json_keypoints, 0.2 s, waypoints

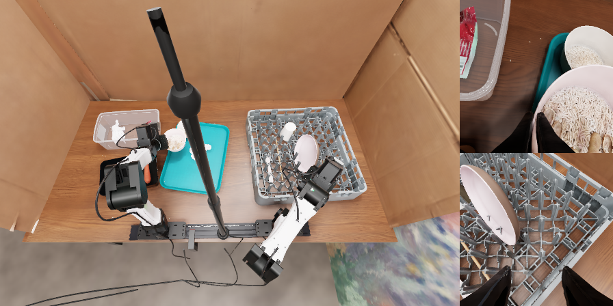R 158 -395 239, 52 -49 -70, -68 -73 0, 39. L 418 280 110, 71 -10 -70, 8 -97 21, 6. Camera -158 -20 1018, 48 -3 -88, -3 -100 1
{"right": {"points": [96.0, -337.1, 323.6, 178.6, -373.7, 239.2, 138.3, -417.1, 239.4]}, "left": {"points": [333.1, 291.1, 194.4, 418.9, 267.0, 113.0, 417.0, 292.1, 107.6]}}

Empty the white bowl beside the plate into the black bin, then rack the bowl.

{"right": {"points": [96.0, -336.9, 323.4, 178.8, -373.3, 239.1, 138.0, -417.4, 239.4]}, "left": {"points": [331.3, 292.0, 193.8, 416.8, 271.5, 111.6, 415.2, 291.0, 107.5]}}
